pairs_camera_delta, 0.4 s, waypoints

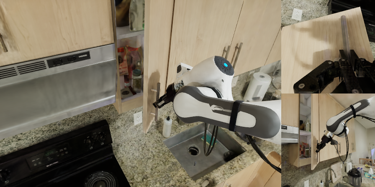R 69 41 832, -48 34 81, -67 46 -59, 13. Camera 1276, 0 -79 -61

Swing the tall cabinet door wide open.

position x=+101 y=+2 z=-2 rotation rx=+0.5 ry=-9.5 rz=-5.5 grip=-13
